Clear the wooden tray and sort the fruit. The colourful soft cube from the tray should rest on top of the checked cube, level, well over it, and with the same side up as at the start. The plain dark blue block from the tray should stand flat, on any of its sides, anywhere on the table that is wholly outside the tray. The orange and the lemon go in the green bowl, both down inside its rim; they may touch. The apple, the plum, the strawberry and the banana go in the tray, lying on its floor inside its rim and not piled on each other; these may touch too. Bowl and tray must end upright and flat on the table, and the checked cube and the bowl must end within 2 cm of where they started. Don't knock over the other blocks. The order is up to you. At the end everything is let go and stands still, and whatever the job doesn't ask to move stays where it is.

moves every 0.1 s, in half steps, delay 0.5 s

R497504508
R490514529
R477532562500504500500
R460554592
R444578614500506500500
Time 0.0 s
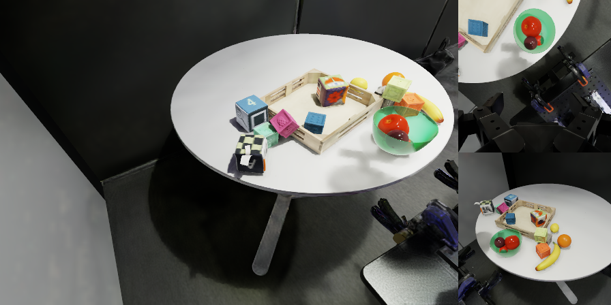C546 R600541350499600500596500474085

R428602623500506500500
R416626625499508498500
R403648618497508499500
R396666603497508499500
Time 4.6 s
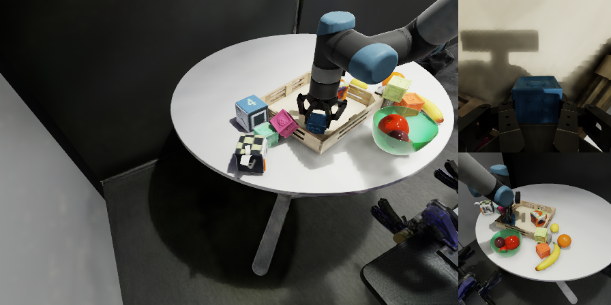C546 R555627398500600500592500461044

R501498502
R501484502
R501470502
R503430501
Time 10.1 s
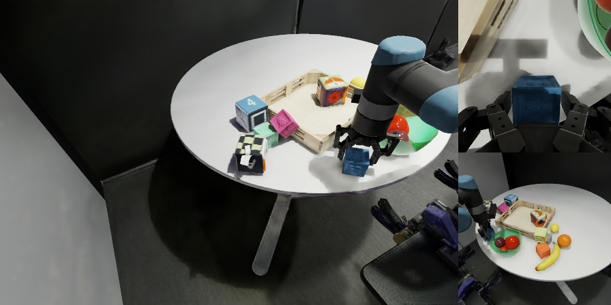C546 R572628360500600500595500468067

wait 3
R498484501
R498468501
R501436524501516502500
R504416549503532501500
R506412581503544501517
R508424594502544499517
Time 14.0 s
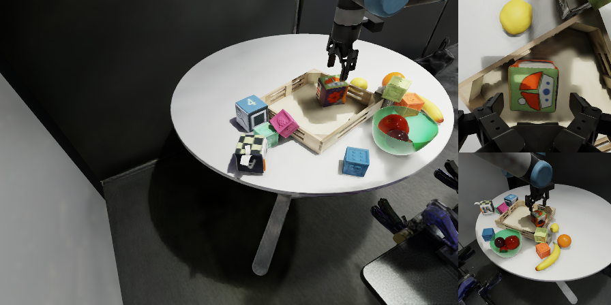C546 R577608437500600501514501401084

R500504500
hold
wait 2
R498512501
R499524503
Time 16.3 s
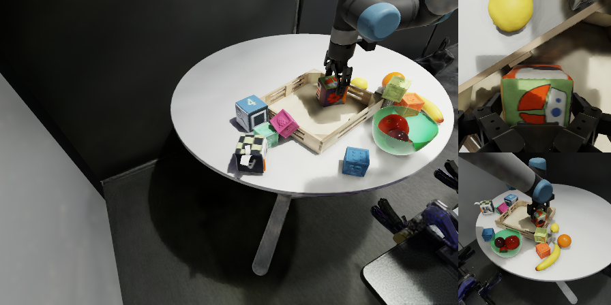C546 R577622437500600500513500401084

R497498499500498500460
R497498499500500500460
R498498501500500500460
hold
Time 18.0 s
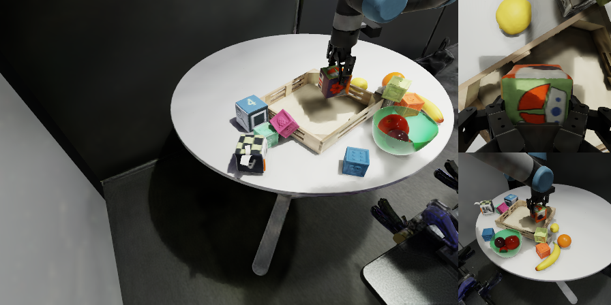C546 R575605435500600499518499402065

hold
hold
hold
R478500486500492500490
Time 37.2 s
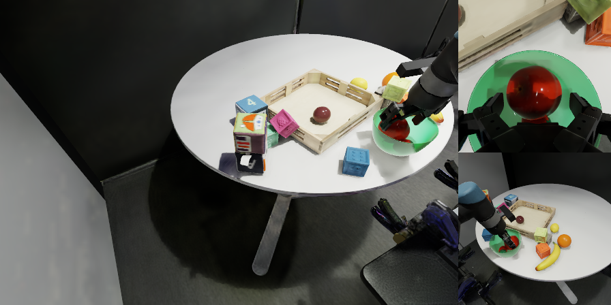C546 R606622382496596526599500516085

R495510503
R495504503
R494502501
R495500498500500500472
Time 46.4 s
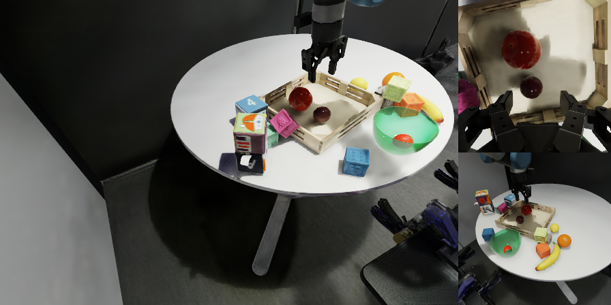C546 R560599418507600497590495544061

R639532364496492491500
R618530368494492492500
R590526388495494494500
R556518422497496495500
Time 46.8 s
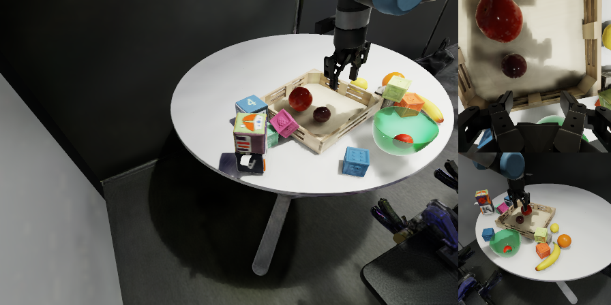C546 R580602405511599497588492547061

R525510464
R506504488
hold
hold
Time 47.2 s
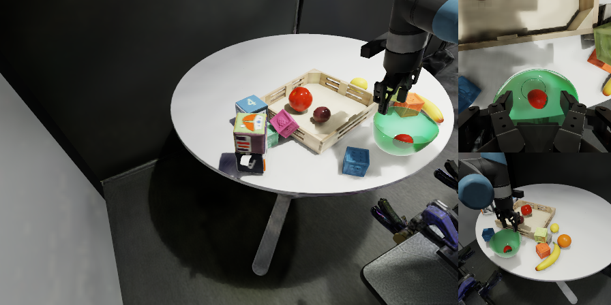C546 R603607382516599495585489551061

R501502497
hold
hold
R500514500499496503500
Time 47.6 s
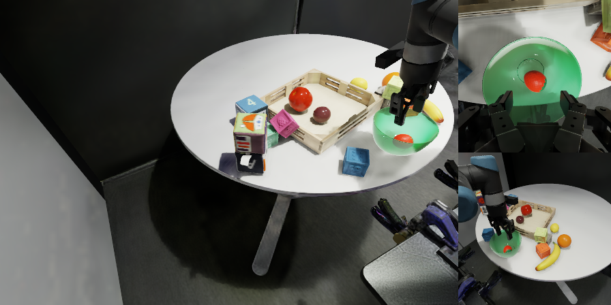C546 R606608377517598494585488552061

R500526500497494504500
R500522500497494504500
R502522499
R504526498
R505534497
R507534497
R505528497
R505528497
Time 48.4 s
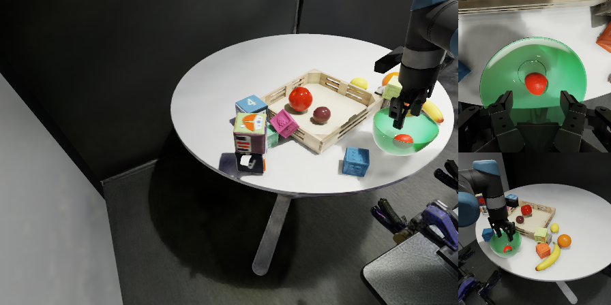C546 R606612378516599494583490555061

R505530497
R505534497
R505534496
R505528496
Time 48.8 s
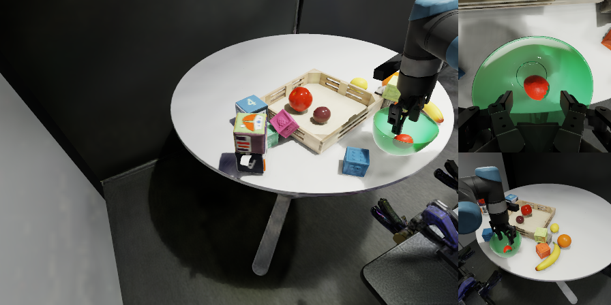C546 R607617377516599494583490555061

R505524496
R505522497
R504522498
R504520498
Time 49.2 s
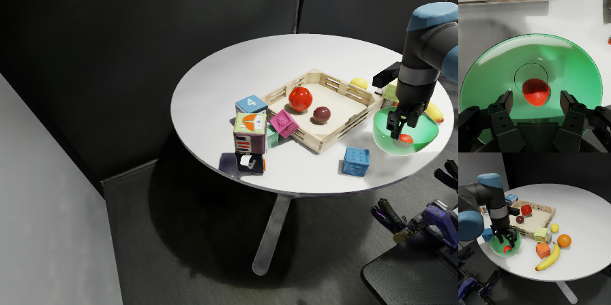C546 R607623377516599494583490555061

R504516498
R504512498
R502508499
R501504497
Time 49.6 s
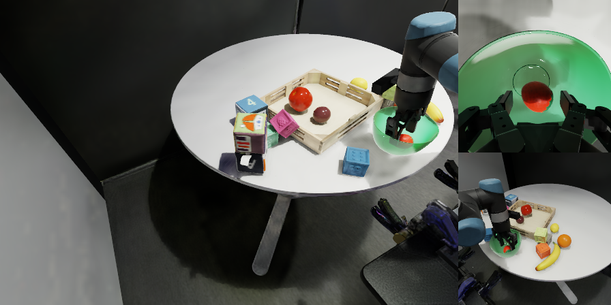C546 R608626377516599494583490555061

hold
hold
R501500502500500500461
R501498502500500500461
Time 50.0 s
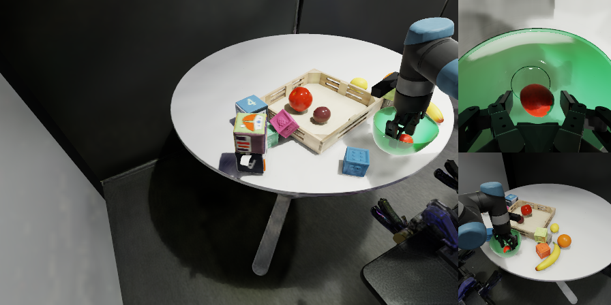C546 R608628377516599494583490555061

R500498500500500500460
R500498500500500500460
R500498500500500500460
R500498500500500500460
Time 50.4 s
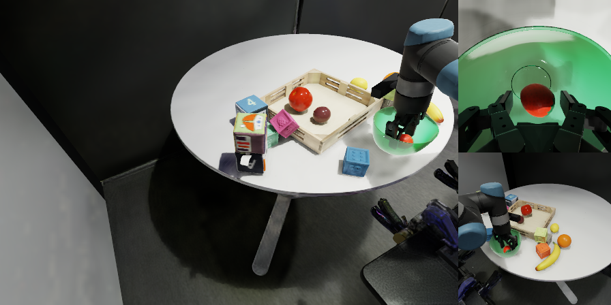C546 R608629376516599494583490555059

R500498500500500500460
hold
hold
hold
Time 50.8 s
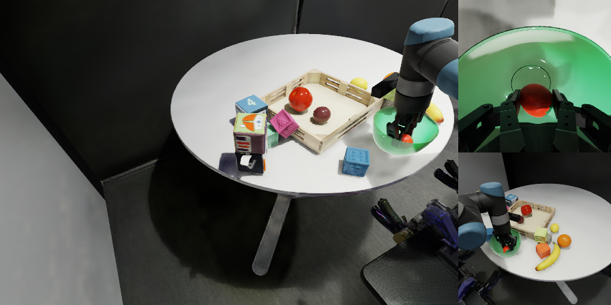C546 R608628376516599494583490555040

hold
R496484502
R495472503
R487432506
R478402509
R455386517499486503490
R437396521498470505490
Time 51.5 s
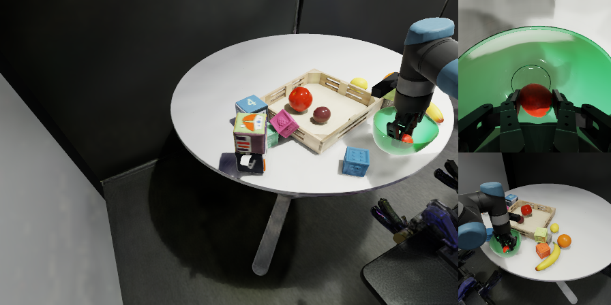C546 R608628376516599494583490555040

R416414529497458508490
R405424533498456510490
R397432536498454510490
R397432536497454508490
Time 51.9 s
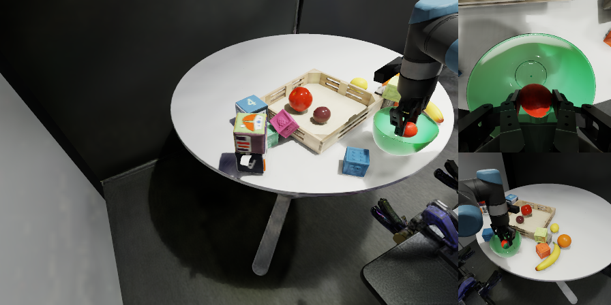C546 R606612378516599493583491556040

R433456521498470505490
R468482507499488503490
R494502496
R495502498
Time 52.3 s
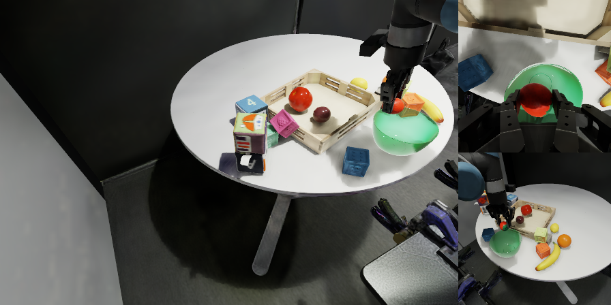C546 R590598384512599495565496576040

R495502498
R495502498
R496502497
hold
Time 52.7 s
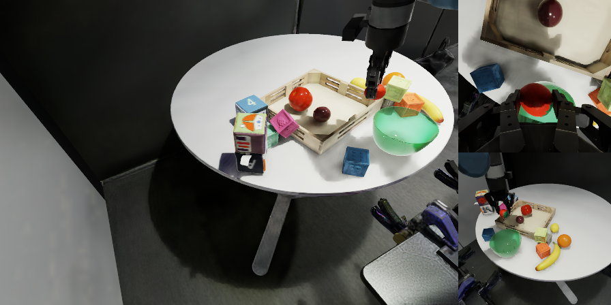C546 R583592387510599496556498583040

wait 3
R491506504500494500490
R469526519499478503490
R440550536499456507490
R412576547498438510490
R395592549499428512490
R388602543501424511490
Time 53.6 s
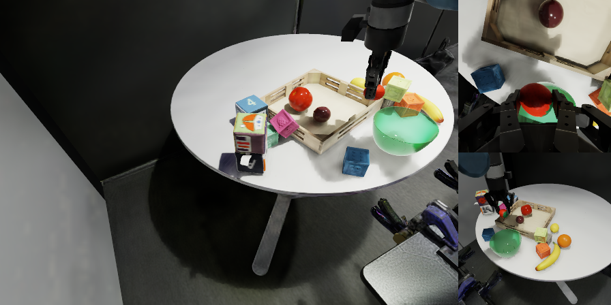C546 R582593387510599496555498584040

R394598533501430511490
R410584521502442508490
R442554513501462506490
R474524506501482502490
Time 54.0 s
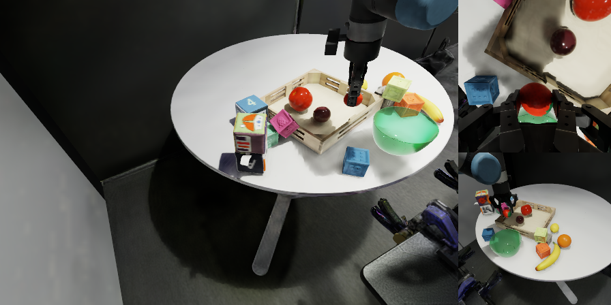C546 R568605394506600498523501597040

R495504503
hold
hold
hold
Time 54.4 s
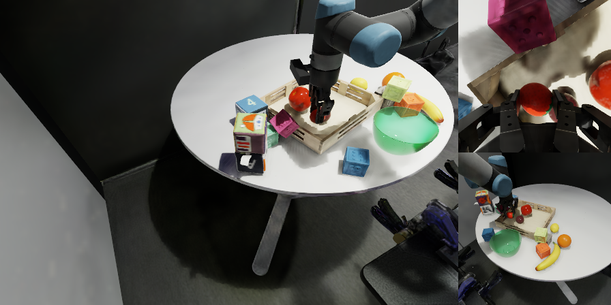C546 R551621398500600500484500599040

R499506503
R499516503
R499522503
R500522500
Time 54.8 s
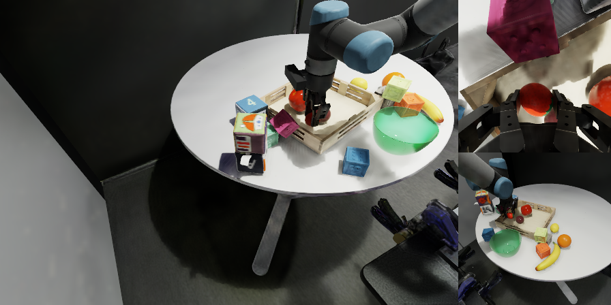C546 R550622398500600500483500599040

R500520500
R500518500
R500514500
R500512500
R500506500500500500518
R502504499500500500518
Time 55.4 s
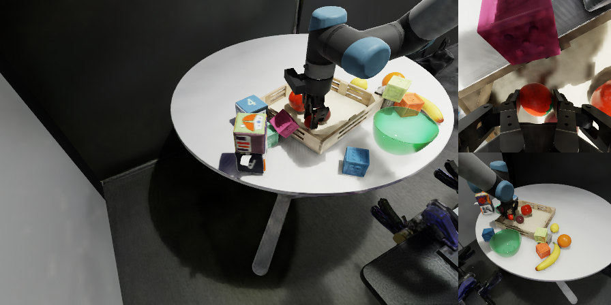C546 R550625399500600500483500599040

R501502497500500500518
R502500499500500500511
R500500500
hold
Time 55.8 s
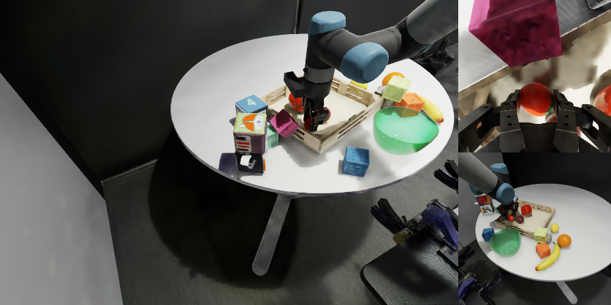C546 R550627399500600500483500599040

hold
hold
hold
hold
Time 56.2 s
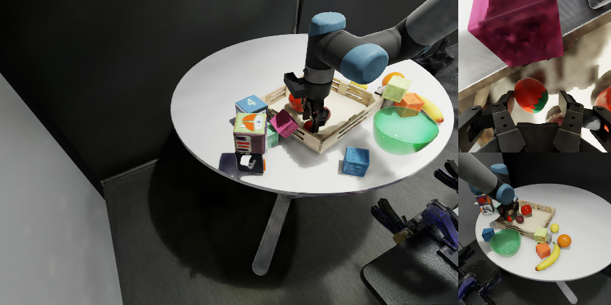C546 R550628399500600500483500599058

hold
R500484500
R500468500
R521436512500512500500
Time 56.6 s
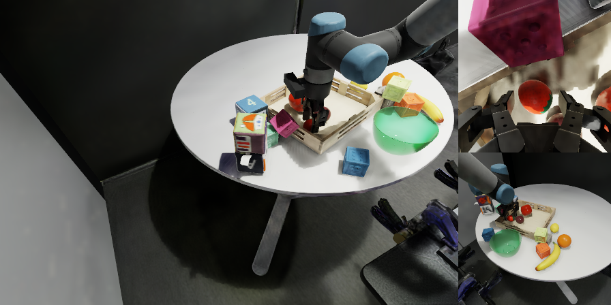C546 R550628399500600500483500599058

R543416526498524501500
R569412542498534501527
R579422549498536501527
R557454535498524501525
R527476518501510502512
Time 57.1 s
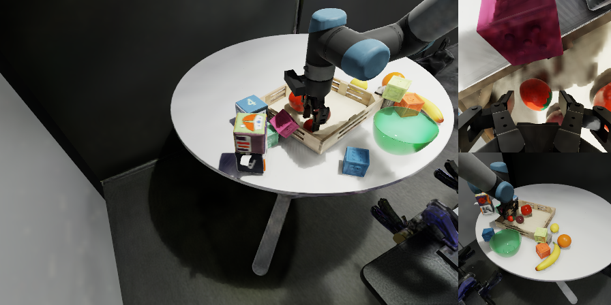C546 R551623398500600499484501599058

R504496505
R504496505
R504496505
R504496505
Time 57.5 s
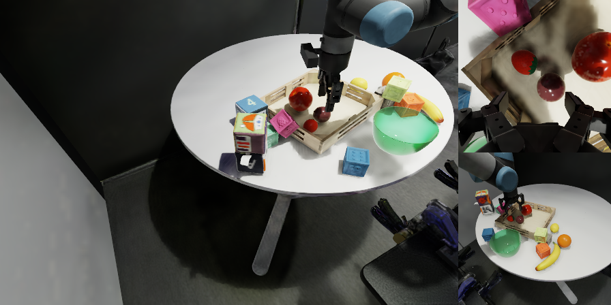C546 R563609405500600497505503600084

R504498503
hold
hold
hold
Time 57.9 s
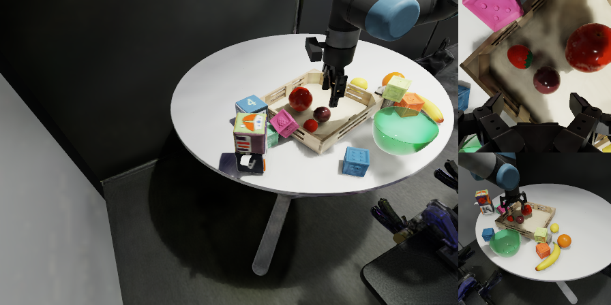C546 R563609406499600498504502600084

hold
R525498524499506498500
R592492585497522499500
R685488653496540500500
R770484687494554501500
R691492621496536500500
R705492599496536500500
